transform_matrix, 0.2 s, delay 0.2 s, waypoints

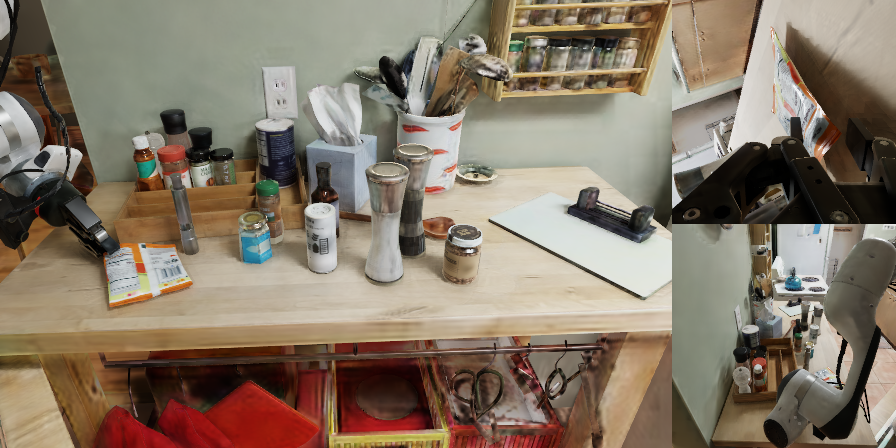R 293 183 35, 29 -84 -47, 8 50 -86, 38. Camera 183 -575 460, 54 68 -50, 77 -63 -3
matrix: -0.954 0.077 0.289 0.293 -0.212 0.505 -0.837 0.183 -0.210 -0.860 -0.465 0.035; gripper: 0.038

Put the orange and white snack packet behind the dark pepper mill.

matrix: -0.953 0.071 0.294 0.293 -0.215 0.524 -0.824 0.179 -0.213 -0.848 -0.485 0.034
